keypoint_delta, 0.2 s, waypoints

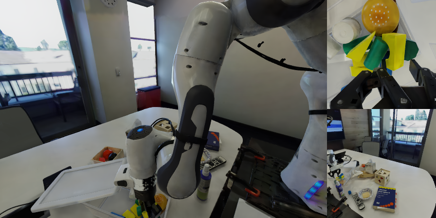R -69 528 304, 0 100 0, 67 0 -74, 44. Camera 603, -1 37 93, 100 2 0

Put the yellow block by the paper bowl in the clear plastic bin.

R513456512506500496500499503
